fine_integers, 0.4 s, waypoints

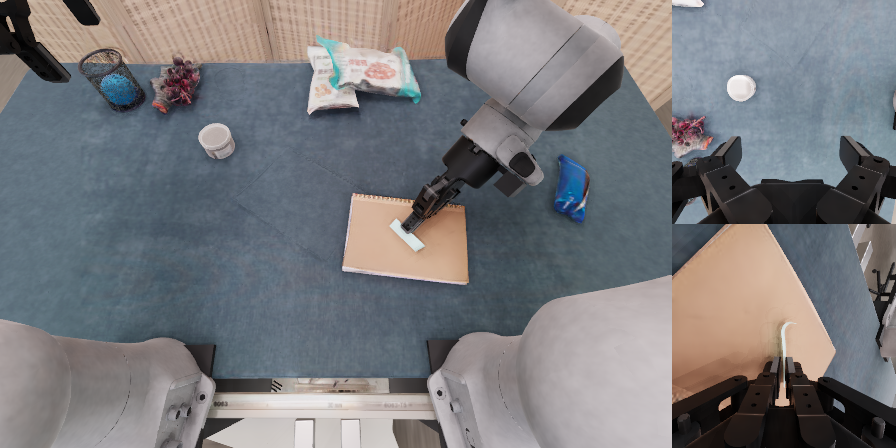R 248 -158 38, -42 57 -70, -42 57 71, 6. L 333 247 306, 1 -1 -100, -100 1 -1, 85. Camera 21 -27 506, 44 0 -90, -2 -100 -1
24797,-15835,3761,8405,-25637,-10664,606,33305,24688,30637,-22143,22263,-247,8495

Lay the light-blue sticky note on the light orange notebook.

26361,-17998,4480,8409,-25629,-10658,614,33302,24688,30633,-22143,22264,-245,8497
